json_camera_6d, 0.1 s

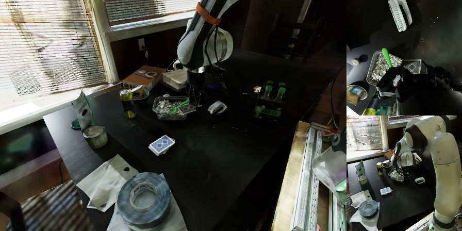R 97 -46 759, 3 80 60, 39 54 -74, 62. Camera 530, -3 -80 -60
{"arm": {"position": [0.097, -0.046, 0.759], "rotation": [0.918, -0.263, 0.297, 0.395, 0.541, -0.743], "gripper": 0.062}}

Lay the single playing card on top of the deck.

{"arm": {"position": [0.073, -0.027, 0.739], "rotation": [0.913, -0.270, 0.307, 0.408, 0.538, -0.738], "gripper": 0.052}}
